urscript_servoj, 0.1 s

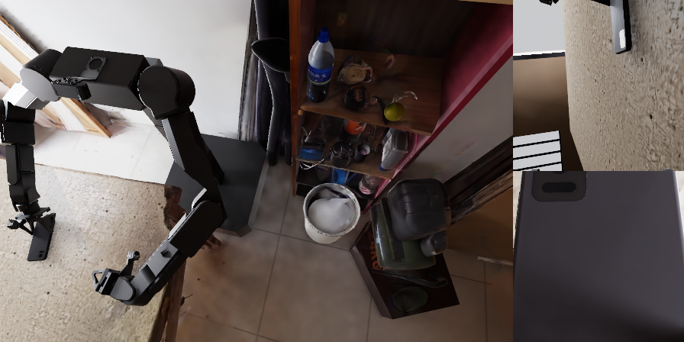R joints -17 58 42 -82 -60 2 22, 452 -392 24, 67 21 -71, 29 -96 -1, 80. L joints 54 -25 -63 57 -46 3 67, 529 39 171, -11 -96 -26, 2 26 -96, 49. Camera 431 639 1068, -35 -20 -91, -24 96 -12
servoj([-0.3004, 1.0078, 0.7418, -1.4382, -1.0401, 0.0339, 0.3816]) # right
rq_move(52) # right
servoj([0.9511, -0.4337, -1.0961, 1.0022, -0.8108, 0.0469, 1.1687]) # left
rq_move(130) # left

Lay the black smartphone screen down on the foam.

servoj([-0.2976, 1.0058, 0.7430, -1.4395, -1.0278, 0.0289, 0.3827]) # right
rq_move(102) # right
rq_move(126) # left
